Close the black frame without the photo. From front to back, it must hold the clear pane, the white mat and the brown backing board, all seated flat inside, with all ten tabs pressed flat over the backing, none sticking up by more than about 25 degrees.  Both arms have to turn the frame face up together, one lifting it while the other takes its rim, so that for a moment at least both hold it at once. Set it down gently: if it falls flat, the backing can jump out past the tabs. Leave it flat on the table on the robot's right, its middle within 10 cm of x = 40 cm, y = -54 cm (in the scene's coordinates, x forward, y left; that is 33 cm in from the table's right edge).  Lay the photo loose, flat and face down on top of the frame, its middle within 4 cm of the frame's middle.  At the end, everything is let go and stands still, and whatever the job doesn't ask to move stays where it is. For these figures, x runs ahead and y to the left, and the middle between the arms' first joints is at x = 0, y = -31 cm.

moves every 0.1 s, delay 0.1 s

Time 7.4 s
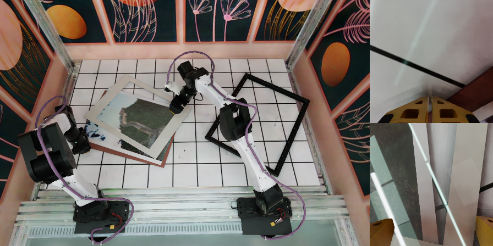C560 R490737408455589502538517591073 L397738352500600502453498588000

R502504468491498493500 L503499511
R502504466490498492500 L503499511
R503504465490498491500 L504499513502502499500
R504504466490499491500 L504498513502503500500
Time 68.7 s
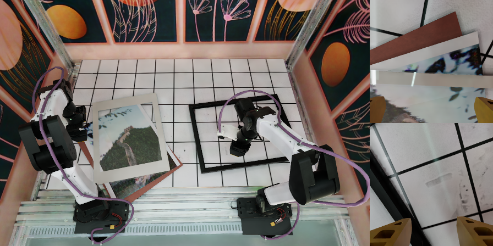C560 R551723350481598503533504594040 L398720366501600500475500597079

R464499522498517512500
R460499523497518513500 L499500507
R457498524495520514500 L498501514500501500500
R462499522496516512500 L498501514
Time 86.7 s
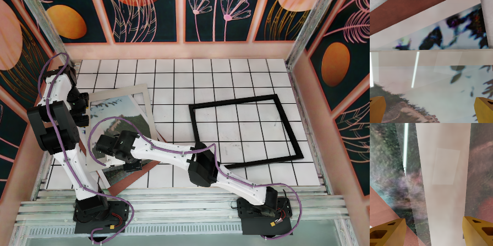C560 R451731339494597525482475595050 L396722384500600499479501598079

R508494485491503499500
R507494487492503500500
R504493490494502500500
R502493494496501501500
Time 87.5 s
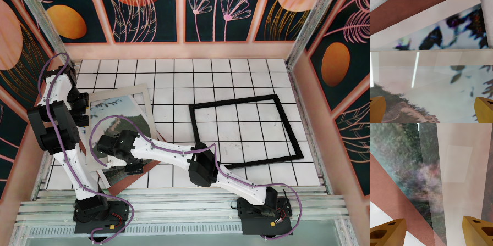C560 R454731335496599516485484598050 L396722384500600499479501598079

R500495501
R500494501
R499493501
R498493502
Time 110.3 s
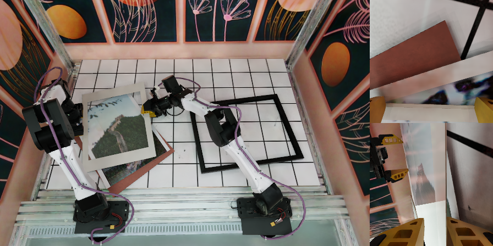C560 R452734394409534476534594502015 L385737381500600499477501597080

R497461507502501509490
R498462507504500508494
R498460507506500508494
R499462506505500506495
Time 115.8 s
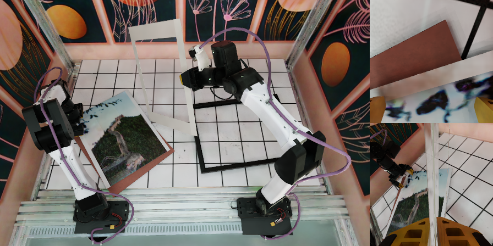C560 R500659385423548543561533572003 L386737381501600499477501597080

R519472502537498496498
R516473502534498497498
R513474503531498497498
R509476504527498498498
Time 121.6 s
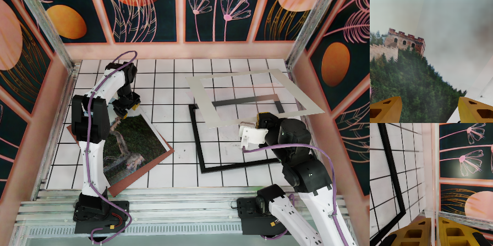C560 R563666352481537591497407537003 L442728391493599492562510577047

R507515500494502493498 L528502506498518502500
R506514501494503495498 L531505505498519502495
R505513501495503495498 L532506504497520502495
R504522501495502496498 L525516505498516502500
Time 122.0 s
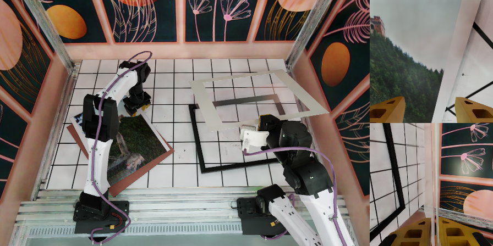C560 R564667352484539591494408539003 L454729394491599492577512563041

R504531501495502496498 L517526501498512502500
R502535501497501498498 L505524498498507502500
R501528500 L500521501500504501500
R500520502503501501498 L500517505502503501500
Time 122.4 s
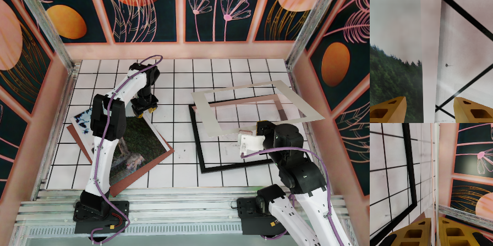C560 R564681351486548587491412547003 L456733392489599489580516557041

R500511504505501501498 L501515507503502500500
R499505505506501502498 L502513508503502500500
R499499506505501502498 L502512507503502500500
R499498505505500502498 L501512506
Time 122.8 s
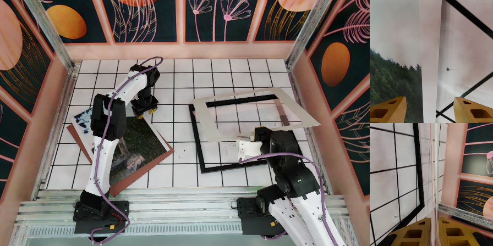C560 R565687350486547587491412546003 L456734393489599489581515557041

R499497505505501502498 L501512506
R499500504505500502498 L501512505
R499500504504500501498 L501511506
R499500504504500501498 L501510505
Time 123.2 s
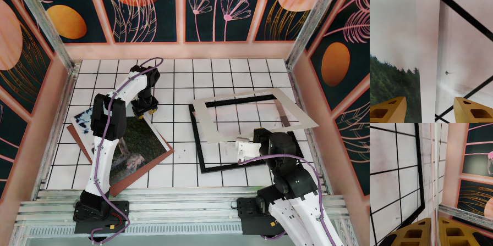C560 R565690351486547587491412546003 L456736393489599490581515557041

R498499504504500502498 L502508505
R498497504505500502498 L501508504
R498494504505500502498 L501508503
R498492504504500502498 L501507503
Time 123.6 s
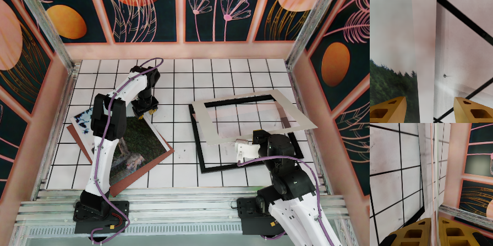C560 R565692351486546587491411546003 L456736394489599491581514557041

R498491504504500502498 L501506502
R499491504504500502498 L501504502
R499492503503500501498 L501502501
R499494502 L501502501
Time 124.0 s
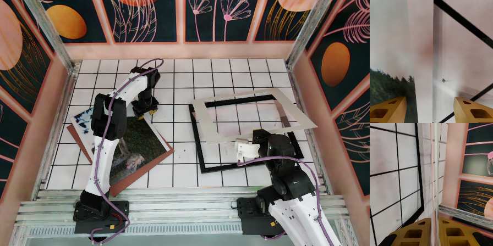C560 R564690351486544589492410543003 L456737394489599491581515556041

R499496501 L501502501
R500498501 L501502501
L501502501
L501502501
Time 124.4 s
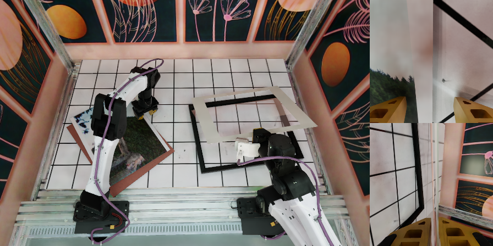C560 R564690352486543589492410542003 L456737394489599491581515556041

L501502501
L501502501
R502509495497501499507 L501502501
R504520489495503498500 L501502501
R504532489494503498500 L501502501
R505544489494503498500 L501502501
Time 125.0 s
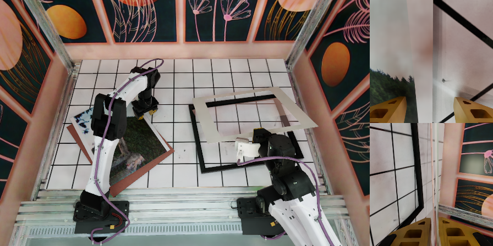C560 R564691351486542589492409542003 L456737394489599491581515556041

R506550492493503499500 L501502501
R504545494495503499500 L501502501
R502531496497502500500 L501502501
R502522499 L501502501
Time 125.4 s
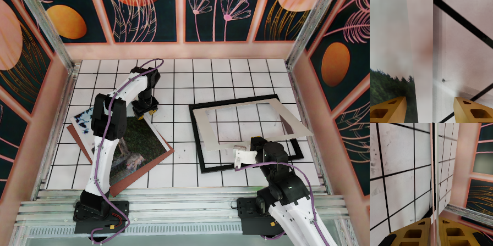C560 R565704349488548587491412547003 L456737394489599491581515556041

R502518500 L501502501
R501519501 L501502501
R500519500 L501502501
R500515503 L501502501
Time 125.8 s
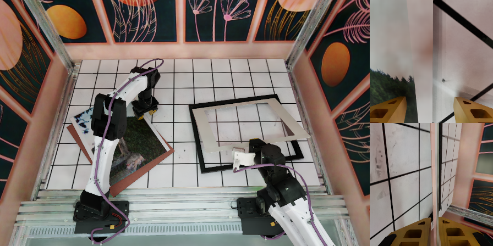C560 R565707350488547588492412546003 L456737394489599491581515556041

R501512505 L501502501
R500511504 L501502501
R500513505 L501502501
R499513505497500499500 L501502501
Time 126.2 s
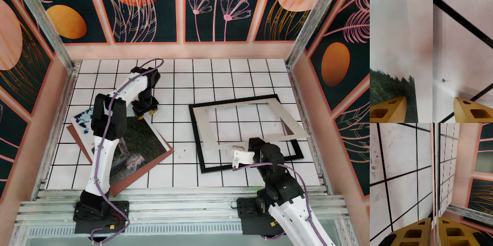C560 R565708351489546588493411545003 L456737394489599491581515556041

R499511505 L501502501
R499511503 L501502501
R500510500 L501502501
R500511499 L501502501
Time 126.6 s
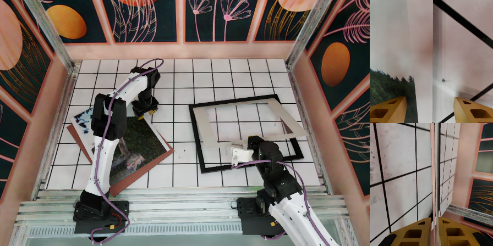C560 R565707353490545588493411545003 L456737394489599491581515556041

R501512498497499499500 L501502501
R501513498497499499500 L501502501
R500511498497499499500 L501502501
R500508498 L501502501
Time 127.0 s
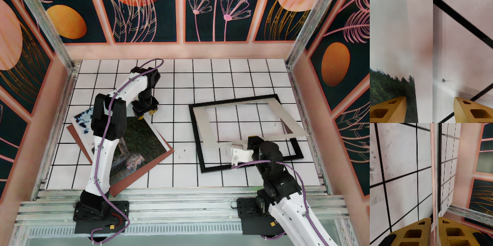C560 R565709353489547588492412546003 L456737394489599491581515556041

R500504498 L501502501
R500503499 L501502501
R499502499 L501502501
R500502499 L501502501
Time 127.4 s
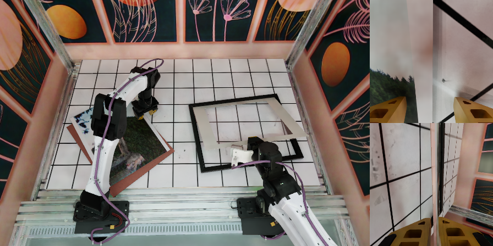C560 R565710353489547588492412546003 L456737394489599491581515556041

R500502499 L501502501
R499502499 L501502501
L501502501
L501502501
R500500498 L501502501
R500498498 L501502501
R500496497 L501502501
R499495497499499500500 L501502501
R499495498 L501502501
R499495500 L501502501
R498496501 L501502501
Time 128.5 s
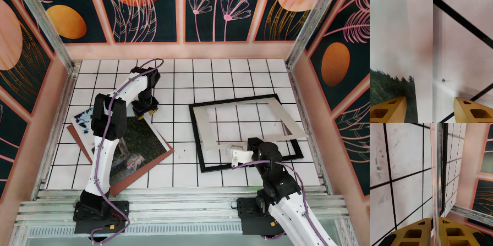C560 R565711353490548587492412548003 L456737394489599491581515556041

R498497502 L501502501
R498507500494499500528 L501502501
R497517499487499499528 L501502501
R498523497482500499527 L501502501
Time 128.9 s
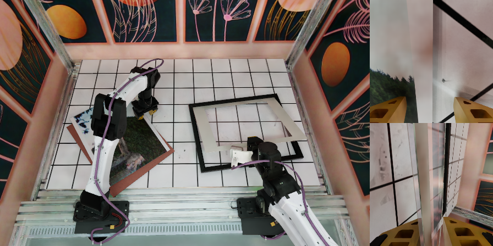C560 R565715352489554584490416553030 L456737394489599491581515556041

R499520497481501499511 L501502501
R500513499482502500516 L501502501
R499509501482502500511 L501502501
R499510501481502500515 L501502501
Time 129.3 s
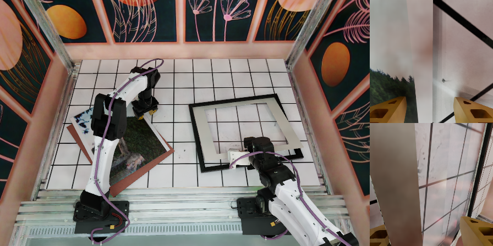C560 R565724351492572569486430570051 L456737394489599491581515556041

R499511501480502500510 L501502501
R499510501480502500514 L501502501
R499509501480502499509 L501502501
R499503501486501500505 L501502501
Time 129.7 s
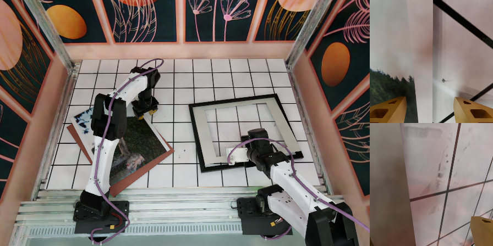C560 R565730352495586551485449584069 L456737394489599491581515556041

R499499499492501501500 L501502501
R501497493494501500500 L501502501
R502497489492501499500 L501502501
R503497485491501499500 L501502501
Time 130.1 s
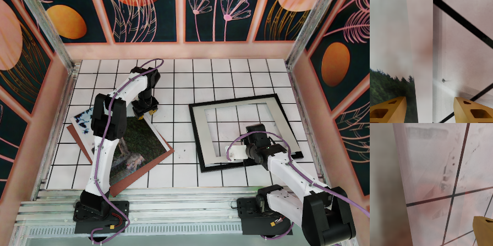C560 R565731352495588547485453587070 L456737394489599491581515556041

R504496482490501499500 L501502501
R504496480491501499500 L501502501
R505495478492501499500 L501502501
R505486478493501499500 L501502501
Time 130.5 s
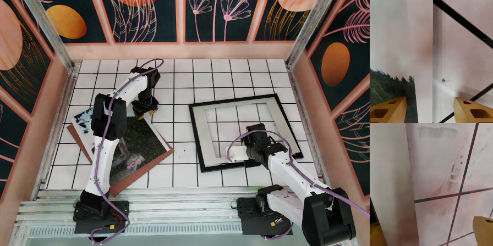C560 R566731349496590543485457589070 L456737394489599491581515556041

R505479478494501499500 L501502501
R505467480494501499500 L501502501
R504460482495501500500 L501502501
R504470484495501499500 L501502501
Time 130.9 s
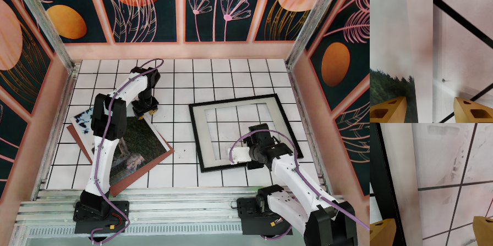C560 R566722346496590543485457589070 L456737394489599491581515556041

R504485484494501499500 L501502501
R504498483492501499500 L501502501
R503498486494501499500 L501502501
R502497490495501499500 L501502501
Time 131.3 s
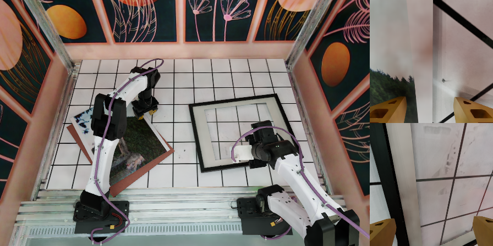C560 R567720344496591541485459590070 L456737394489599491581515556041

R502496491496501500500 L501502501
R501496493 L501502501
R501497495 L501502501
R501498496 L501502501
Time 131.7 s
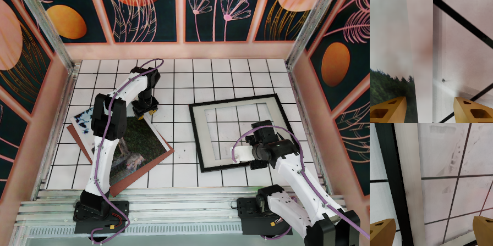C560 R567719343497592538484462591070 L456737394489599491581515556041

R500499498 L501502501
L501502501
L501502501
L501502501
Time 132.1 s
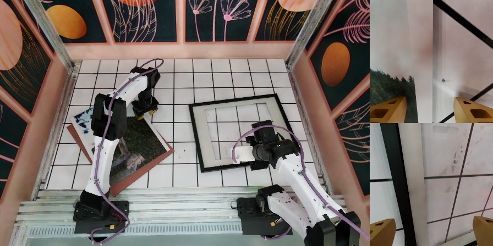C560 R567719342497593538485462591070 L456737394489599491581515556041

L501502501
R488499511500504503500 L499502500500500500490
R476498520499508506500 L498502498500500500490
R467498528498511508500 L495501496499500501494
R472501525499510507500 L496501495
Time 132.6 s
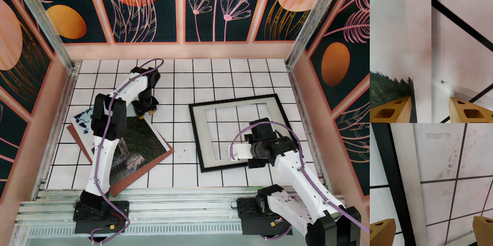C560 R561718346495594534493466594070 L456738394488599492582514556031

R472499527500512507495 L494501494499500501489
R469497529501513508495 L492501493498499501489
R462497535499513509495 L492500493498499500494
R470500528500511508500 L495501494
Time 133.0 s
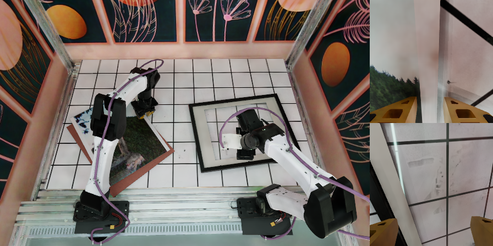C560 R554717353493595532504469595064 L455737393487599492582516556021

R470500527500512508494 L495501492498500499490
R467500526499512508495 L493500491497499500490
R460500531498513509500 L492500491497499499494
R467502525498510508500 L492501491497499500500
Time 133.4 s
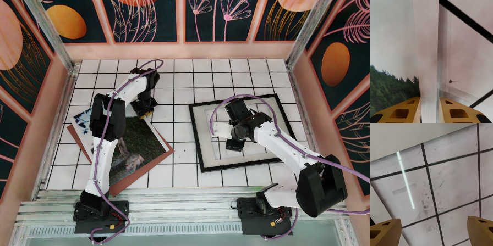C560 R545716360490595530518472594059 L455737393486599493582515555013

R468503524498511508500 L488501487495499501500
R466503524497511508500 L484501483493498502500
R459503529496512508500 L480501479492498504500
R468505521496509506500 L480501479491498504500
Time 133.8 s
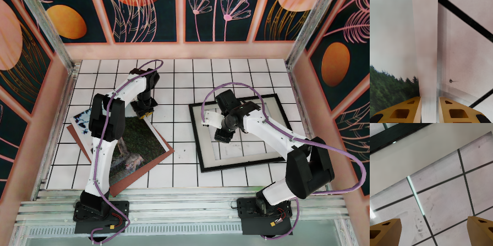C560 R536715369487595530531476592059 L455737393487599493582515555012

R469506520495510506495 L480501481492498504500
R468507520494511506495 L481501482492498503500
R461507524492512506495 L479501481492498503500
R470510515493509504500 L480501482493497503500
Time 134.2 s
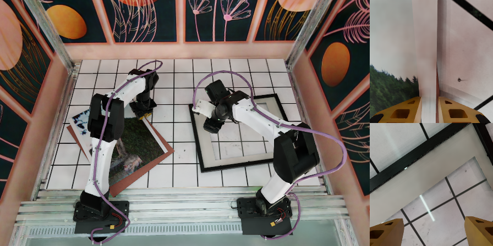C560 R526714378483594529543480588053 L454737392486599493582516554012

R471511512491510504494 L480501482492497503500
R470512513490511504495 L479501482492497503500
R463511520490512505500 L479501481492497503500
R471514512491509503500 L479501481492497503500
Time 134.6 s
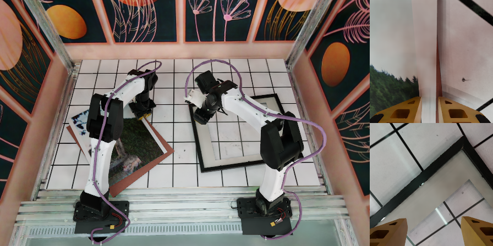C560 R517713386479594527554488583048 L453737391486599492582516554012

R472515509490510502500 L480501482493497503500
R470514511489511502500 L481501483493498503500
R463514518488512503500 L480501483493498503500
R472517510490509501500 L481501484494498503500
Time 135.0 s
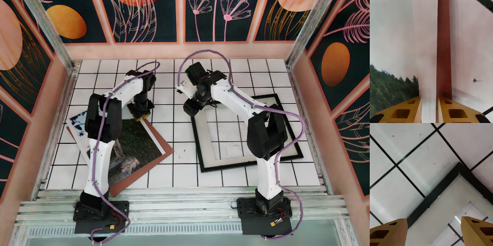C560 R507711394477594525563496577048 L451737390486599491582516554012

R474520507488509500495 L481501483494497503500
R473519507487510500495 L481501484494497503500
R464518515487512501494 L481501484494497503500
R474522506488509500500 L482501485494497503500
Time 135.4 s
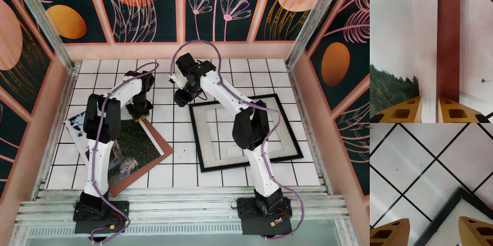C560 R498710402474594523572503570042 L450737389486599491582517554012

R488526493488505497500 L481501484494498503500
R500527482488502495500 L480501483494498503500
R500522486491500495500 L478501482494498503500
R497521491494499496500 L478501482494497503500
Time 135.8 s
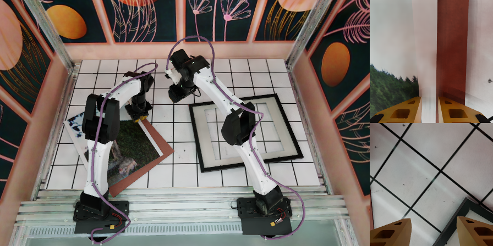C560 R496711402474595518576508565040 L449737388486599491582517554012

R496521494495498497500 L478501482494497502500
R496521494496498497500 L479501483494497502500
R497515496497499498500 L479501483494498502500
R498507498 L479501483494498502500
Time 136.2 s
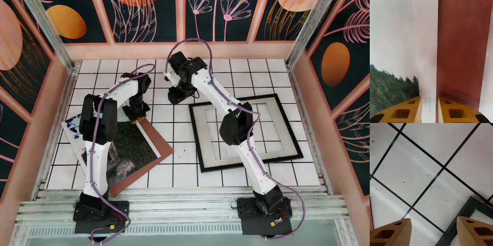C560 R494715401476596515575508565040 L446737386486599491582517554012

R500503499 L479501483495498502500
R501502500 L479501483495497503500
L479501482494497503500
L480501483494497502500
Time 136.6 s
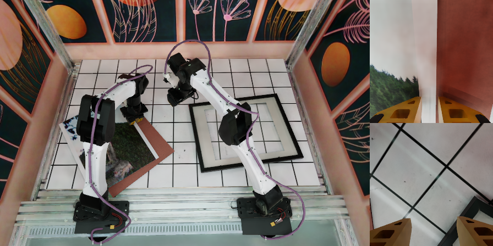C560 R494716401476596515575509566040 L444737385486599491582517554012

L479501482494498502500
L479501482495498502500
L488498489496498501500
L497495497498498500500
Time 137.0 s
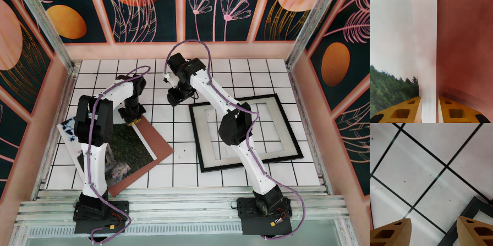C560 R494716401476596515575509566040 L442737384486599491582517554012

L504491503499498498500
L510487509501498497500
L510478509501498497500
L507472504500498497500
